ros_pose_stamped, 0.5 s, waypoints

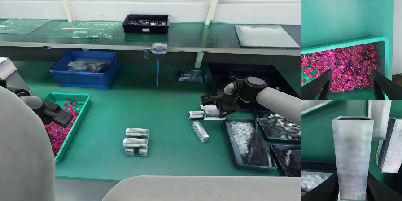R 501 -253 83, 1 0 -100, 100 -1 1, 32. L 371 427 147, -1 1 -100, -97 25 1, 56. Base. Camera 65 61 614, 70 1 -72, 1 -100 0
right_pose: {position: {x: 0.5007, y: -0.2534, z: 0.0834}, orientation: {x: 0.710, y: 0.704, z: 0.002, w: 0.005}}
right_gripper: {position: 0.0323}
left_pose: {position: {x: 0.3713, y: 0.4268, z: 0.1473}, orientation: {x: -0.612, y: 0.791, z: 0.006, w: 0.001}}
left_gripper: {position: 0.0558}
base: {forward: 0.0000, left: 0.0000, turn_left: 0.000}

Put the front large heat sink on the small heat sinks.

right_pose: {position: {x: 0.4559, y: -0.1124, z: 0.1240}, orientation: {x: 0.479, y: 0.878, z: -0.003, w: -0.007}}
right_gripper: {position: 0.0188}
left_pose: {position: {x: 0.3713, y: 0.4269, z: 0.1473}, orientation: {x: -0.612, y: 0.790, z: 0.005, w: 0.001}}
left_gripper: {position: 0.0565}
